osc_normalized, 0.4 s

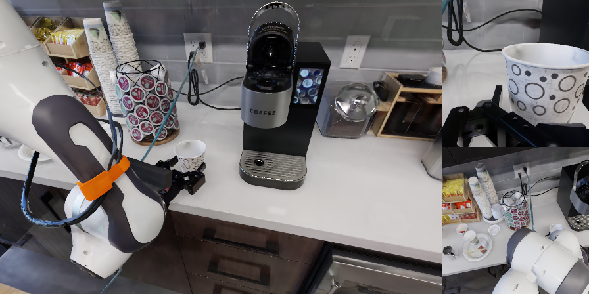R 494 -381 70, 98 -18 -3, -18 -98 2, 89. Camera 56 -606 483, 76 23 -60, 27 -96 -3

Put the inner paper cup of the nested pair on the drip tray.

[0.027, -0.004, -0.001, -0.004, -0.010, -0.007, -0.99]
